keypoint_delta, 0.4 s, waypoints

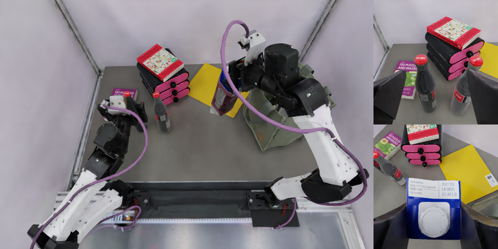R 129 534 477, -51 39 77, 84 3 54, 59. L -230 632 453, 0 -7 100, 100 0 0, 85. Camera 959, -3 87 49, 100 4 0

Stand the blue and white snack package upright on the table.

R466501513531474532464469488 L500500500504500500495500500
